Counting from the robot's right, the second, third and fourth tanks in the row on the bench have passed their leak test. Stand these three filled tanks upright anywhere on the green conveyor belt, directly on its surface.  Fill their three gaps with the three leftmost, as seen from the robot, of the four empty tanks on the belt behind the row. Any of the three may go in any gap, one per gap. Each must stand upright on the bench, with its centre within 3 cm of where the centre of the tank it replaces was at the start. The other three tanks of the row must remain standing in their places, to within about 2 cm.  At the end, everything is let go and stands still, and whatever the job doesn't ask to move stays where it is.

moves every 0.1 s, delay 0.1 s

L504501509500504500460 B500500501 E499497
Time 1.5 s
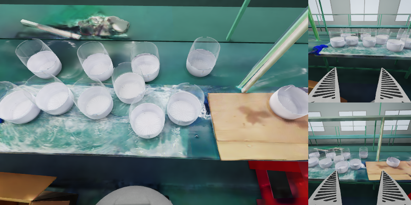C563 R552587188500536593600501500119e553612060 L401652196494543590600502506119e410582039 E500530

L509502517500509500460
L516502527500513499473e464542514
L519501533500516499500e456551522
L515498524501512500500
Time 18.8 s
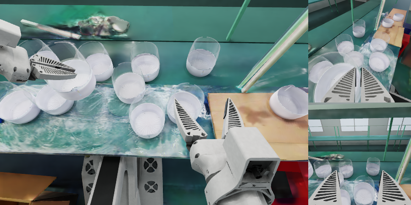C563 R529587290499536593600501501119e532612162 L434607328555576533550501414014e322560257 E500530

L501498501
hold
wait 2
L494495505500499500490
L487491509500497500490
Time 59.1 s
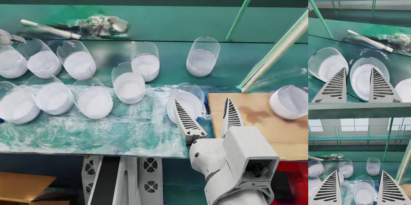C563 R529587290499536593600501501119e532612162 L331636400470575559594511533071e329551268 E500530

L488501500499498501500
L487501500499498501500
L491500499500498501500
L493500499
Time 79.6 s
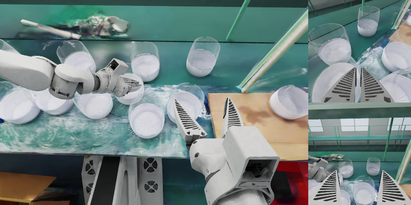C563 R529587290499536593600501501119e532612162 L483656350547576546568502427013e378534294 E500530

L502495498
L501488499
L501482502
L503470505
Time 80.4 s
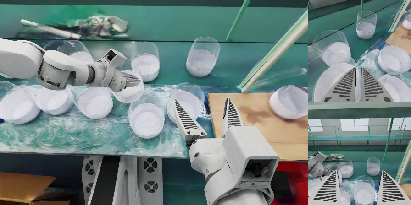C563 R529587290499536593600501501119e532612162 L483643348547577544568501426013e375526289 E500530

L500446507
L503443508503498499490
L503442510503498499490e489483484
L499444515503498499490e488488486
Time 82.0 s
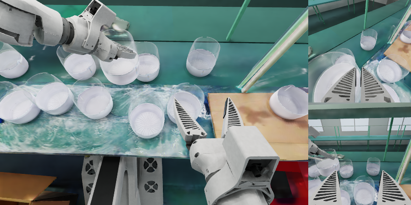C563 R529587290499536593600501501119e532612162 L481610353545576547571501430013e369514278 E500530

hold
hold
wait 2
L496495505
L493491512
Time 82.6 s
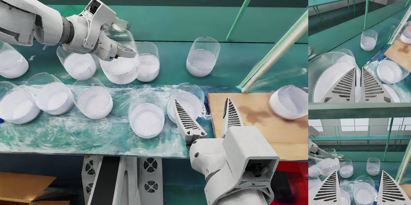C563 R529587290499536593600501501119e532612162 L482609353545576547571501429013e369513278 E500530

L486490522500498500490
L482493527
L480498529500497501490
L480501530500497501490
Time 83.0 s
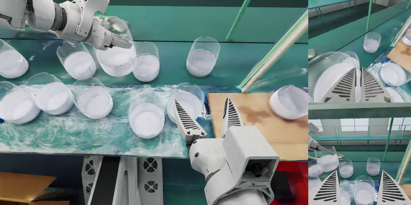C563 R529587290499536593600501501119e532612162 L477605362545575548572501431013e368514278 E500530

L480503528e495512508
L480504528499498500490e495513509
L480506528498497500490
L480506527498497501490
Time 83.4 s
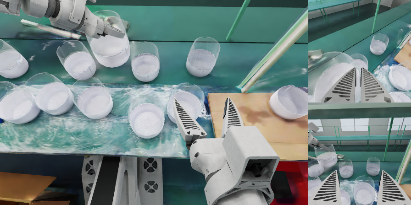C563 R529587290499536593600501501119e532612162 L469604374543575550574502433013e367517280 E500530

L481509527
L483513526499498500490e500514510
L485522521e498518512
L487528517499498500490
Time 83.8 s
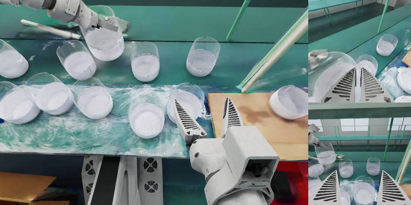C563 R529587290499536593600501501119e532612162 L462607386541575551576502435013e368521283 E500530

L491534511499497500490
L495534508
L498536504
L499538501499499500490
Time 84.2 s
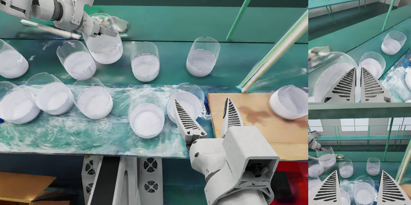C563 R529587290499536593600501501119e532612162 L458619391540575552578503437013e367528287 E500530

L500538500e496525511
L499538500499499500490e495526511
L497540500
L498540499498498500490
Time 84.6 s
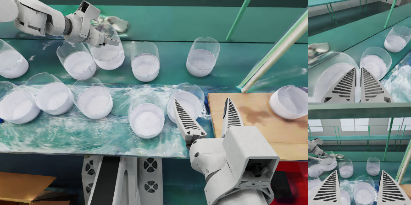C563 R529587290499536593600501501119e532612162 L457633393539575553578502438013e366536291 E500530

L500537500
L501534499
L500524498e499517505
L501520498e498516504
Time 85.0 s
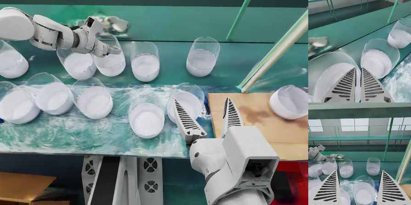C563 R529587290499536593600501501119e532612162 L457646393539576553579502439013e366543294 E500530

L499519499
L498520498
L500515498
L501512498
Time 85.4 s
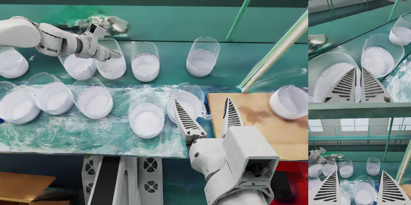C563 R529587290499536593600501501119e532612162 L457652393538576553580502439013e366548296 E500530

L501509497
L502507498
L502507498
L502508498
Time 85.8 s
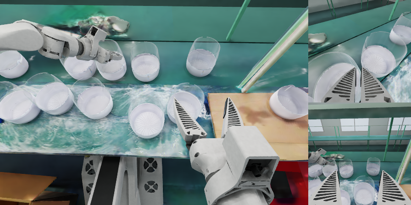C563 R529587290499536593600501501119e532612162 L456655393538576553580502440013e366549296 E500530

L502508497
L502508497
L501507497
L501506497
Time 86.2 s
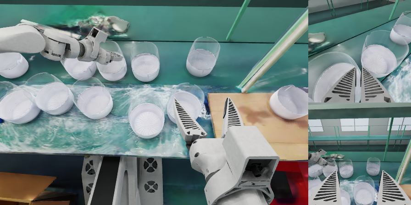C563 R529587290499536593600501501119e532612162 L457656394539575553580502440013e367551296 E500530

L500505496
L500505495
L500505495
L500505495
L500505495
L500505496
L500504497
L499502498
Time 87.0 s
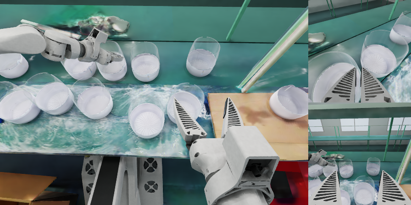C563 R529587290499536593600501501119e532612162 L457657393539576553579502439013e367551297 E500530

L499501499
L499502499
L499501499500500500540
L498501499500500500540
L498501499500500500540
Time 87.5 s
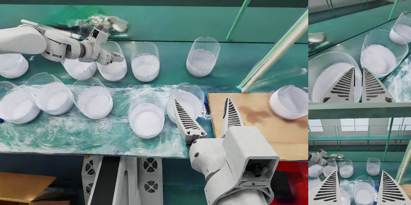C563 R529587290499536593600501501119e532612162 L457657394539575553579501439034e367551297 E500530

L499502498500500501526
L498493497500500501517
L497484495500501500507
L494472494
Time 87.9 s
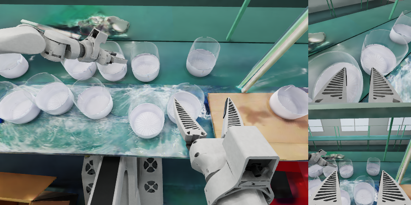C563 R529587290499536593600501501119e532612162 L457656393539576553579502439071e366550296 E500530

L493465493
L494462493
L495462493
L505467491499503500500e492490493
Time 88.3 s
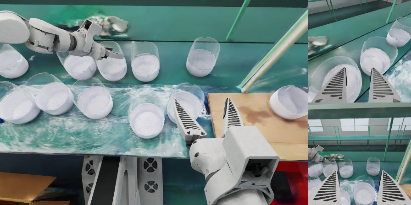C563 R529587290499536593600501501119e532612162 L455643390539576552579501439071e362543293 E500530

L515471490499505499500e499493497
L523490490498507499500
L532496491498508499500
L536499493499508499500
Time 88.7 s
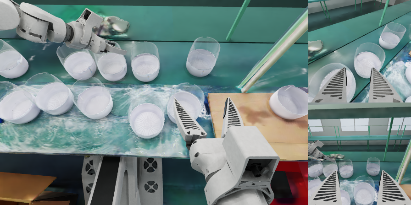C563 R529587290499536593600501501119e532612162 L462634387544576548574499433071e363540292 E500530

L536502492499509499500
L536503491498509499500
L536503491498508499500e524510508
L522502494499505499500e513509505
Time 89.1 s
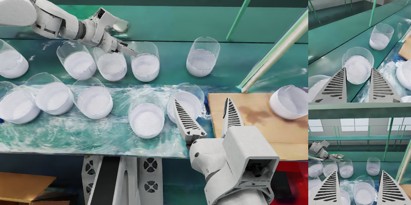C563 R529587290499536593600501501119e532612162 L477634385551575541566497425071e372541295 E500530

L518507493498504500500
L521504495498505500500
L522502494498506500500
L512502496499503500500
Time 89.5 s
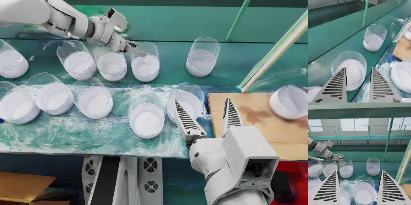C563 R529587290499536593600501501119e532612162 L486635383555575536560494420071e378543297 E500530

L510502496500502500500e507505502
L511502497499503500500
L511503496499503500500
L509502497
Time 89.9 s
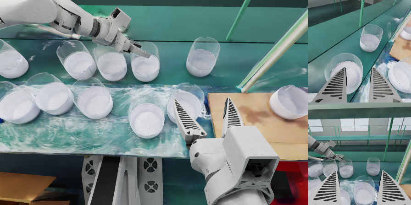C563 R529587290499536593600501501119e532612162 L490635382557575533557493418071e383544298 E500530

L507501497499502500500
L506500498
L505501498
L505501497500501500500
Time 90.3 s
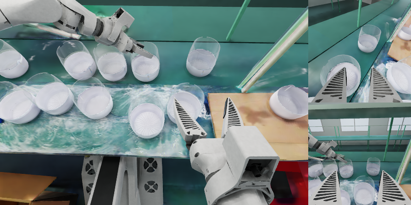C563 R529587290499536593600501501119e532612162 L493635382558575531555492417071e386545298 E500530

L505501498500502500500
L504501499
L503500499
hold
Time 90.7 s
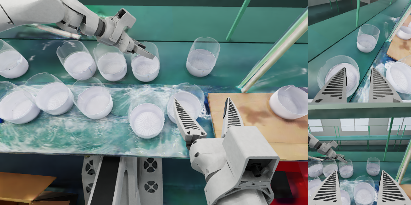C563 R529587290499536593600501501119e532612162 L495636381558576530554492416071e387545298 E500530

hold
hold
L504514502
L509528505
L509529503
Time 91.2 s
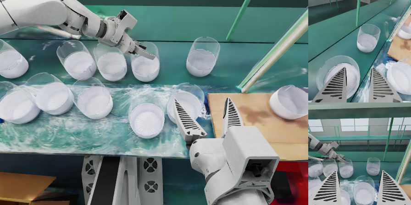C563 R529587290499536593600501501119e532612162 L496639382558575531554493416071e389547299 E500530

L509525502
L508522502
L507520501
L506516501
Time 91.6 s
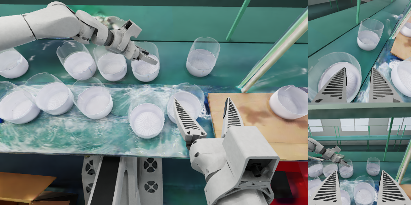C563 R529587290499536593600501501119e532612162 L498649384558576531554493416071e394553300 E500530

L505513501
L504510501
L503507500
L503505500
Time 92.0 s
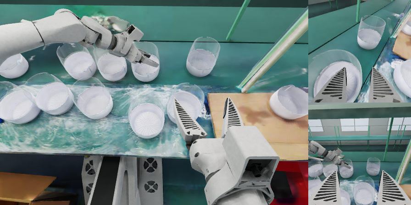C563 R529587290499536593600501501119e532612162 L500654385558576530554492416071e397556300 E500530

L502505500
L502506500
L502506500
L502505500
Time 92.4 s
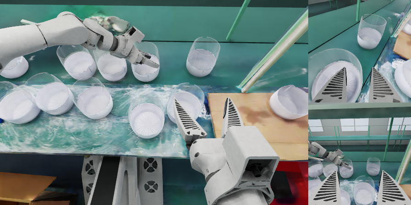C563 R529587290499536593600501501119e532612162 L501656385558576530554492416071e399558300 E500530

L502504500
L501502500
hold
hold
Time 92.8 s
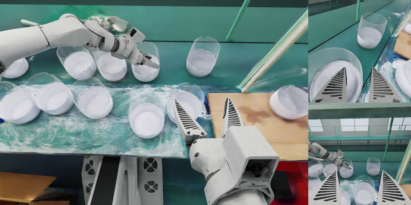C563 R529587290499536593600501501119e532612162 L501657385558576530554492416071e400559300 E500530

hold
L501500498500500500460
L502500497500500500460
L502499496500500500460
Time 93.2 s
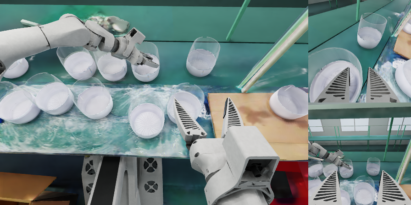C563 R529587290499536593600501501119e532612162 L501658385558576530554493416039e400559300 E500530

L502499496499500500474
L502498497499500500483
L501498499500500500487
L501498499500500499487
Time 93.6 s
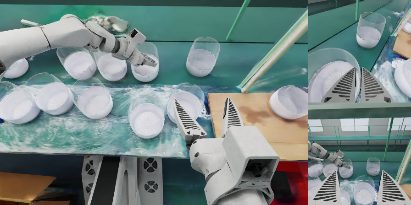C563 R529587290499536593600501501119e532612162 L502658384558576530553492416014e400559300 E500530

L500498499500500499487
L500491499
L501485500
L498473497
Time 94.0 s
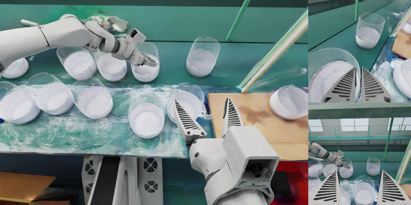C563 R529587290499536593600501501119e532612162 L502657383559575530553492416014e399558300 E500530

L496464493
L496475497
L497490501
L498498501
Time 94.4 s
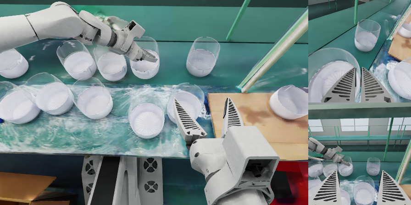C563 R529587290499536593600501501119e532612162 L502647382559575530553492416014e395552300 E500530

L499498501
L499498501
L499498501
L499498500
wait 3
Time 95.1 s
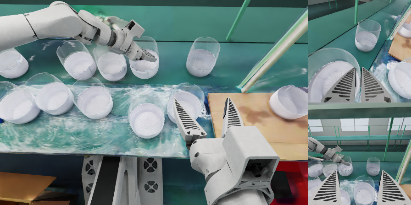C563 R529587290499536593600501501119e532612162 L501647382559575530553492416014e394552300 E500530

hold
L498499492
L495498484
L490498476
L487498472
L486498471
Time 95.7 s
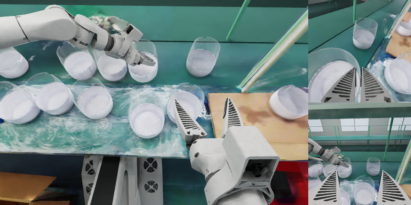C563 R529587290499536593600501501119e532612162 L499647374558576530553492416014e386551300 E500530

L485498471
L483498472e464506496
L482498472e465508495
L478505471
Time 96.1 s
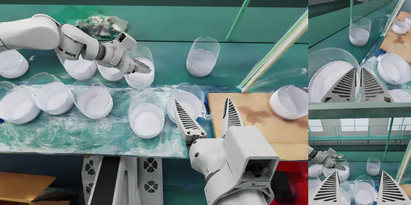C563 R529587290499536593600501501119e532612162 L494645362559575530553492416014e372551298 E500530

L478503471
L479500474
L481500478
L487501486
